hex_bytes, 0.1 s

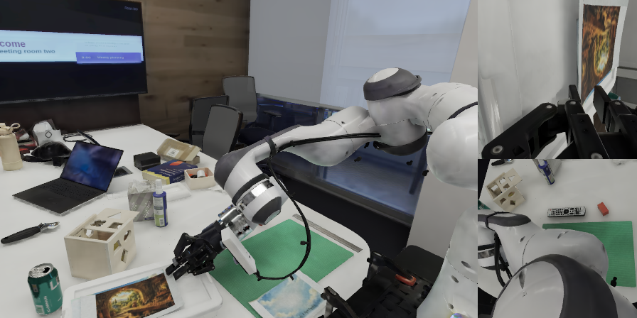R -149 522 604, -76 55 -35, -51 -84 -21, 21. Camera 662, 1 34 94, 100 -2 0

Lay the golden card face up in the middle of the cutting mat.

7FD8137F97D17FB800C0C
